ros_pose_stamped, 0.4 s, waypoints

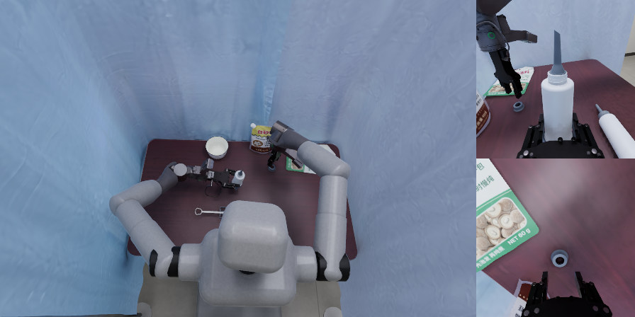R 533 -146 71, 0 -1 -100, -77 64 0, 44. L 407 30 117, -9 -99 -14, -99 10 -7, 43. Camera -124 41 1285, 48 -1 -88, 2 -100 2
right_pose: {position: {x: 0.5334, y: -0.1456, z: 0.0712}, orientation: {x: 0.425, y: -0.905, z: 0.003, w: 0.000}}
right_gripper: {position: 0.0438}
left_pose: {position: {x: 0.4068, y: 0.0302, z: 0.1174}, orientation: {x: 0.489, y: -0.574, z: 0.460, w: 0.469}}
left_gripper: {position: 0.0433}

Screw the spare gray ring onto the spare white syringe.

right_pose: {position: {x: 0.5339, y: -0.1471, z: 0.0236}, orientation: {x: 0.425, y: -0.905, z: 0.000, w: 0.002}}
right_gripper: {position: 0.0453}
left_pose: {position: {x: 0.4068, y: 0.0302, z: 0.1174}, orientation: {x: 0.489, y: -0.573, z: 0.461, w: 0.469}}
left_gripper: {position: 0.0000}
